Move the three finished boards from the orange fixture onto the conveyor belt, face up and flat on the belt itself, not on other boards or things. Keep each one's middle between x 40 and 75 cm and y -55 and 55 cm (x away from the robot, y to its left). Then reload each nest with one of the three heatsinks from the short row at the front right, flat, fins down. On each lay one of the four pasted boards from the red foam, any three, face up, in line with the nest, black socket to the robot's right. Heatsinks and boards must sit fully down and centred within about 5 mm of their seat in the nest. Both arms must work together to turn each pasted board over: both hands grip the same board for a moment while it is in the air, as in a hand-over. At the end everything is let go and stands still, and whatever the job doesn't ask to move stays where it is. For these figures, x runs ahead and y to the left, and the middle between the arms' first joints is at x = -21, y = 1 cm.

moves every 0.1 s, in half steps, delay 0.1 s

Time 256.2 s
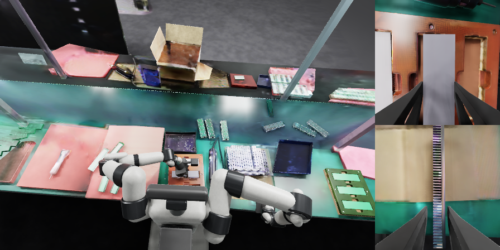C556 R611799315503586551600500494028e595674283 L503791352540590483502480402044e412713331

hold
hold
L507502506500500500490
L510508509498498501490
L508512508
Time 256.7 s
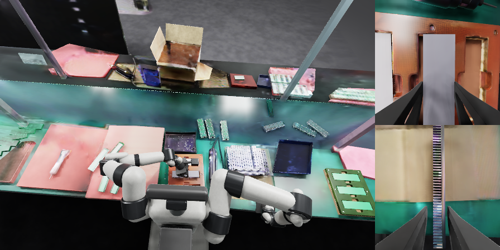C556 R611799315503586551600500494028e595674283 L504792352541590483502480402044e413713332

L504514505
L502514504
L502510504
L504504505
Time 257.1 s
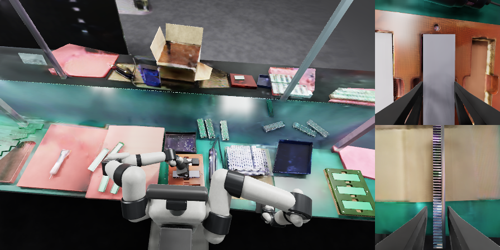C556 R611799315503586551600500494028e595674283 L504794353540590483503480402044e415715332

L505502507
L506500508
L506500510
L504502509508500494490
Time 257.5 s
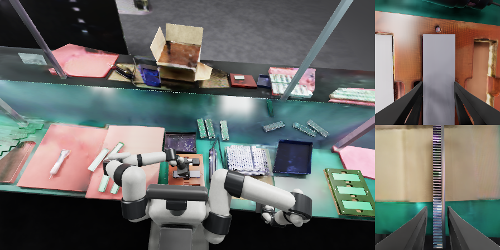C556 R611799315503586551600500494028e595674283 L505795354540590482503479402044e415715332

L503504507516500491490
L498508505521500493490
L497506503525500498490
L498504501523498499490
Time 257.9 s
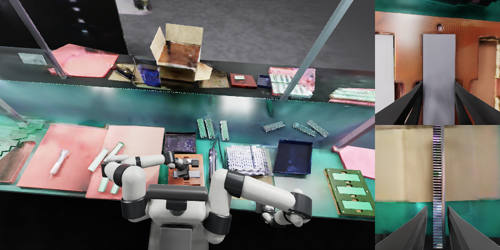C556 R611799315503586551600500494028e595674283 L505797354543590492502490401044e413717330

L498504501522498500490
L497506499513500499490
L497508503
L498510501
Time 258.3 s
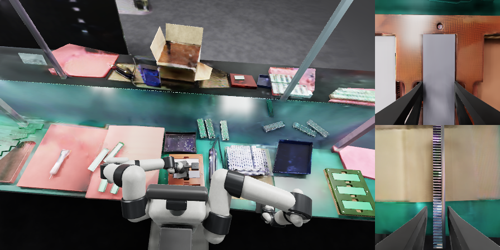C556 R611799315503586551600500494028e595674283 L505798354543590500502499400044e412718328

L498508505
L502504504
L502504504
L500500500500500500490
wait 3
R500500500498500501479 L501500502500500500514
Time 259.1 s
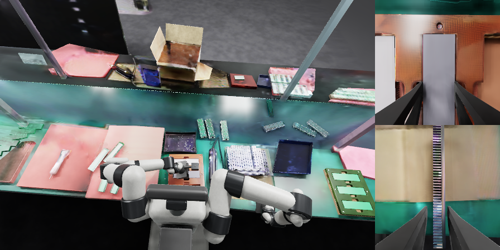C556 R611799315503586551600500494028e595674283 L505798354544590500502500400044e412718328

R500500500498500501479 L501500502500500500511
R502500499500500500490 L501500502502500499508
R500500500 L500500500500500500500
R500500500 L500500500
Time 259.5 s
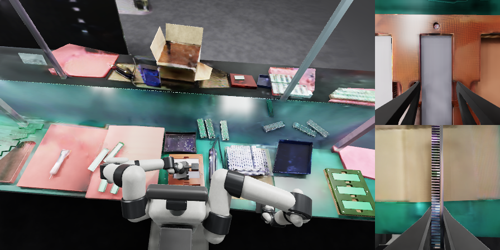C556 R611799315503586551600500494013e595674283 L505798353543590499501498400052e412717328

hold
R500500500500500500514
R500486500 L501492502
R500472500500500500496 L501484502
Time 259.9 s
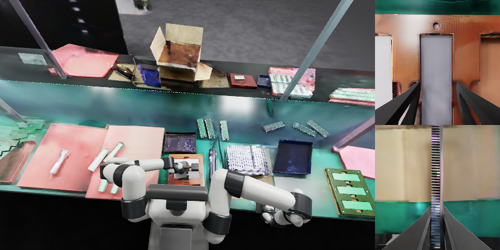C556 R611799315502586550600501494024e595671282 L505798353544590499501498400052e412717328

R502438499500500500488 L496468502
R500412504502500499493 L494452502498498501500
R494416511504490494500 L491448515487496499510
R485430521506478489500 L490448528477494497510
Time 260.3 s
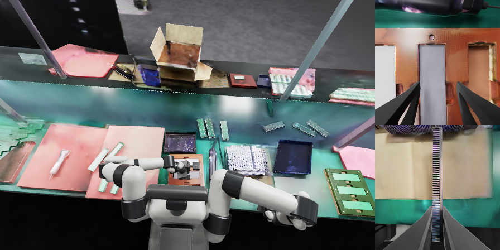C556 R610783316501586551600498500014e591661276 L507788353548588492500491400060e411714330

R460454534510464487500 L498446538471492493505
R448466548513454484500 L501450534466492492500
R443472550512448482500 L503452538464492491500
R440470553514448481500 L511448537463494489500
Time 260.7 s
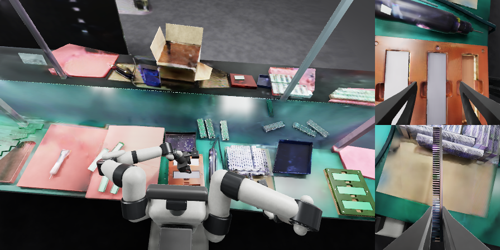C556 R599778322493583555595489529014e589657273 L508778359554581476503470405062e412710333

R443468556514448481500 L514446538462494488500
R444466558514448481500 L513446536460494488500
R441466557516448480500 L513446536460494488500
R441468555516448482500 L515444535462494488500
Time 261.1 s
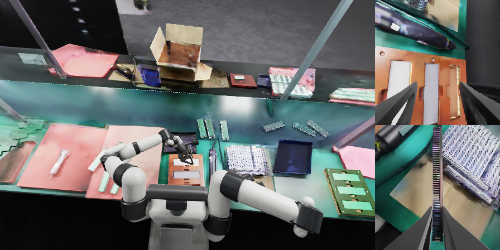C556 R586772333481580557575474561014e588656272 L511768366562566457502445417062e417708338

R441470555515446483500 L515444535463492489500
R438470559514446481500 L515444535463492489500
R431468559515446483500 L522450528469494489500
R433468556513446484500 L529458518475496491500
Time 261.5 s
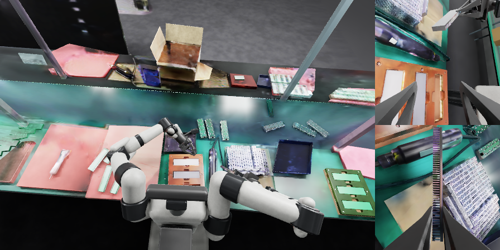C556 R574767343470579554542460581014e589656272 L514757374569549447500426433062e424707343

R436470555513446484500 L545470499480498493500
R434470554515444483500 L557478487488498496500
R431470553515444483500 L563488476493500499500
R429468554513444484500 L565494473
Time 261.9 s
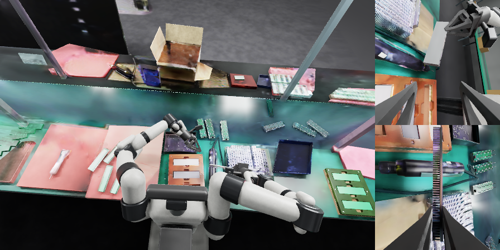C556 R562762353461580546502450587014e590658275 L524752373571542443498421439062e431708345

R435470551512450486500 L551504472
R437470546512454488500 L539508475
R454480530510466492500 L523510482
R467484520507478497500 L515508485
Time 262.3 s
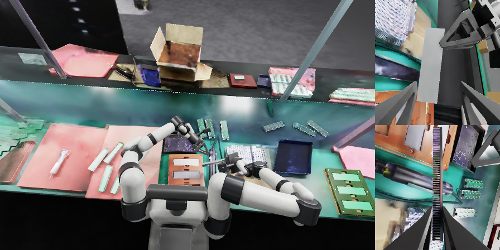C556 R552757361456581539471446579014e592660279 L533754368571541443498420440062e436712346

R483492507502490499500 L506504493
R492494506 L500500496
R498494505
R498494505
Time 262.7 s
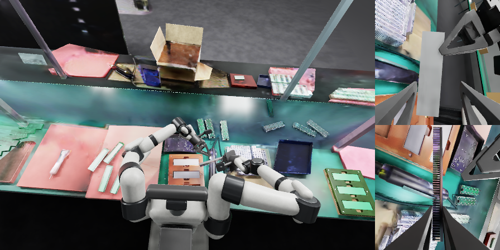C556 R550757362455581537468446578014e593661280 L534754367571541443498420440062e437713346

R497496503
R495496504
R497496503
R499496503
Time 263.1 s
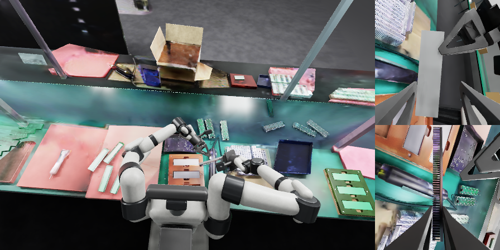C556 R550757362454581537467446577014e593661281 L534754367571541443498420440062e437713346

hold
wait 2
L509510496501502497500
L516520491503504497500
L526534485503508492500
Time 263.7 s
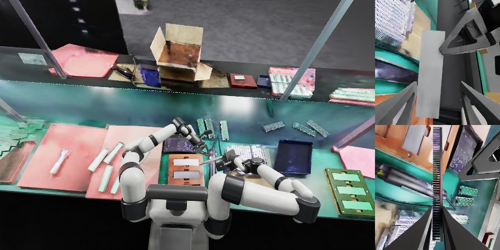C556 R550757362454581537467446577014e593661281 L535755367571541443497421439062e438714346

L532544478501510491500
L526534478500506496500
L521516483
L516510487
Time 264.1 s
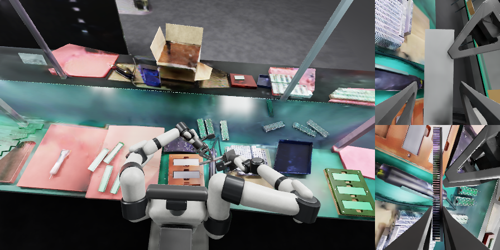C556 R550757362454581537467446577014e593661281 L539762364571538441493420440062e441717345

L514508488
L510506492502502499472
L504506494500502500472
L503504497502502499486
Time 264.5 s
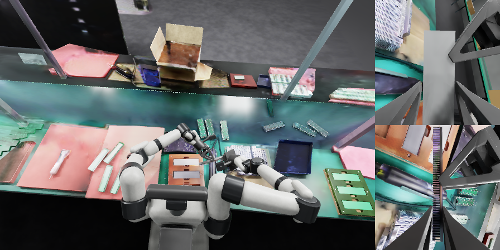C556 R550757362454581537467446577014e593661281 L541762363571539441493421439044e441718345

L505500496502502499492
L505502496502502499492
L503502497500502500492
L505500496
L504500494
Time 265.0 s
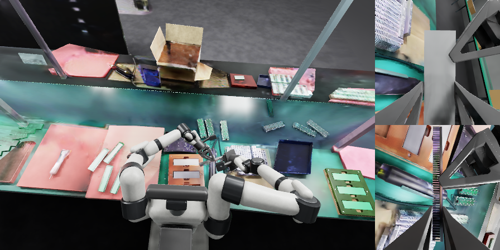C556 R550757362455581537467446577014e593661280 L541762363570539441492421439044e442717345

L502500495
hold
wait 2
R498500501501500502519
R498500501501498502519
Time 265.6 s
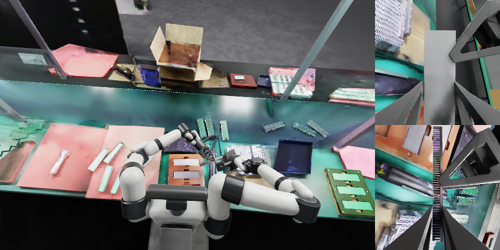C556 R550756362454580538467445577026e593661281 L541763362570540440492421439044e442717345

R500502500500498500511
L498496505
L498498505
L497500503
R506490493
R512478488
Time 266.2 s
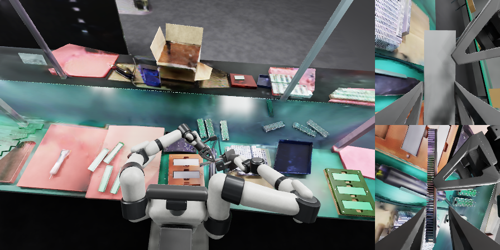C556 R549756362453580537467445577031e592660279 L541763362570539440492421439044e442717345

R537450476499502498531
R555428466499502498531
R577426472501502497518 L491504493505500502490
R590438477 L481508486510502504490
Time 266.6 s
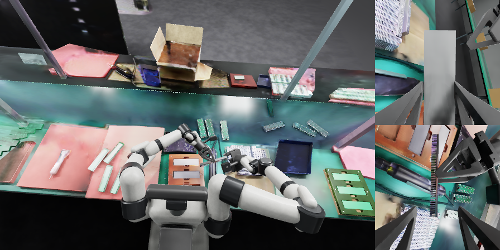C556 R557743357452580537466444576061e589654272 L541762362569540440492422438044e440717344

R576462485 L456518467522504512490
R550476490 L433528450531504517490
R519490494 L417532435537504521490
R509498496 L406540435541504524490
